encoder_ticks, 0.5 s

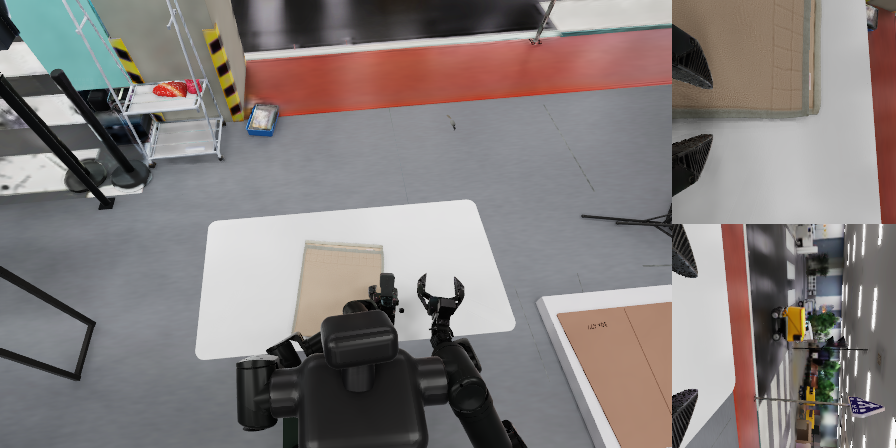R joints 38 -23 -1 -125 -19 -5 -26, 410 -345 173, 97 -23 -10, -23 -97 2, 94. L joints -24 1 -64 -91 60 29 72, 419 -149 41, 70 -10 -71, -14 -99 0, 45. Camera -138 39 1428, 53 -2 -85, -7 -100 -2
2479,1792,2035,631,1827,1993,1754,94,1771,2059,1324,1017,2733,2381,2865,45

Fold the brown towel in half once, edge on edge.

2479,1792,2035,631,1827,1993,1754,94,1774,2056,1313,1060,2710,2351,2832,44
